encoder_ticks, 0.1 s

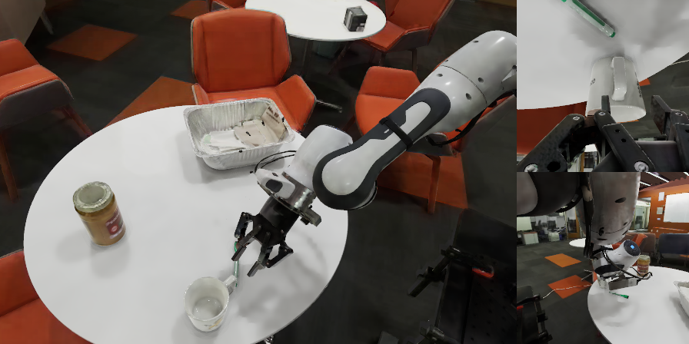R joints -56 73 51 -119 -18 167 -87, 583 139 111, 17 69 -70, -97 25 1, 46. Camera 412 458 769, 31 -63 -71, -86 -51 7
1415,2874,2624,694,1844,3948,1057,46

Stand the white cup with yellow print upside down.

1473,2946,2596,774,1835,3955,1035,46
